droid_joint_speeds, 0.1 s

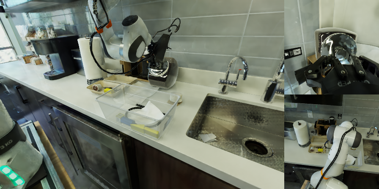R joints -9 33 13 -121 -9 198 -97, 728 75 171, 69 16 -71, -69 -18 -71, 38. Camera 90 -444 407, 61 64 -47, 70 -71 -6

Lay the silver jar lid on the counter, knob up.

[0.07, -0.13, -0.04, 0.08, 0.06, -0.47, 0.02, 1.00]
